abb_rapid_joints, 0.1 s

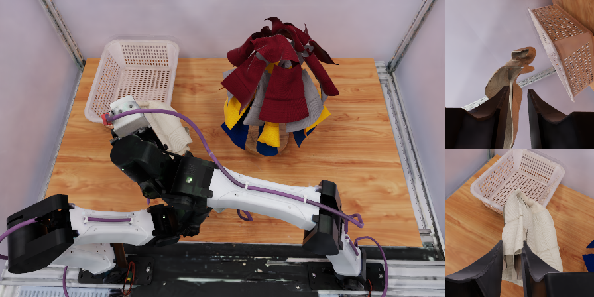R joints 79 117 122 -20 51 4, 237 205 341, 88 44 -18, 47 -87 14, 19. L joints -69 75 26 26 -62 95, 253 115 178, 98 -8 -20, -14 45 -88, 21. Camera -161 -6 962, 50 3 -87, 3 -100 -2
T_ROB_R: MoveAbsJ [78.6,117.5,121.6,-20.1,50.7,4.1], vmax, fine, tool0;
T_ROB_R: g_MoveTo 19.2;
T_ROB_L: MoveAbsJ [-69.1,74.8,25.6,25.6,-61.9,94.8], vmax, fine, tool0;
T_ROB_L: g_MoveTo 21.1;

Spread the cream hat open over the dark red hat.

T_ROB_R: g_MoveTo 0.4;
T_ROB_L: MoveAbsJ [-69.8,76.4,24.7,27.3,-63.3,93.8], vmax, fine, tool0;
T_ROB_L: g_MoveTo 21.7;
